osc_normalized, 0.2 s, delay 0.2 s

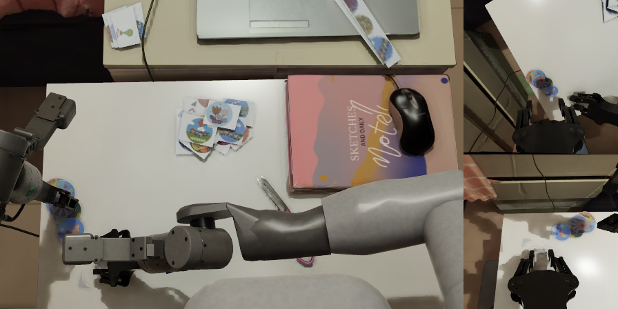R 175 264 30, -2 68 -74, 100 2 0, 30. L 269 330 104, 0 0 -100, -33 -95 0, 55. Camera 121 49 1098, 21 0 -98, -2 -100 0

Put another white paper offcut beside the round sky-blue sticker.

[-0.016, 0.022, -0.025, 0.000, 0.000, 0.000, 0.35, 0.000, 0.000, 0.000, 0.000, 0.000, 0.000, -0.56]
